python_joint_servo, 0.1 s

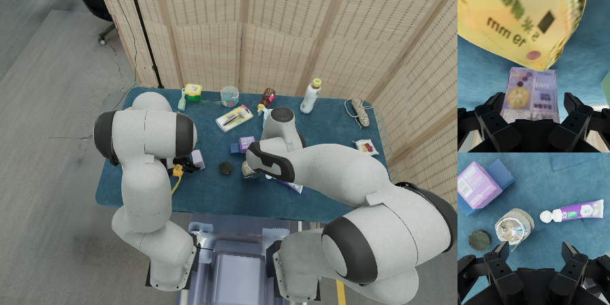R joints 12 -17 11 -158 5 141 0, 352 -105 176, 0 0 -100, -44 -90 0, 75. L joints -24 19 34 -151 -91 125 -65, 400 208 44, 25 -67 -70, 93 37 -2, 85. Camera -113 26 1106, 47 3 -88, 8 -100 1
right.servo_j([0.215, -0.295, 0.187, -2.760, 0.086, 2.469, 0.004])
right.gripper.move(0.075)
left.servo_j([-0.420, 0.323, 0.591, -2.630, -1.585, 2.190, -1.139])
left.gripper.move(0.085)

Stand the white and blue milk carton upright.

left.servo_j([-0.421, 0.279, 0.608, -2.646, -1.543, 2.205, -1.165])
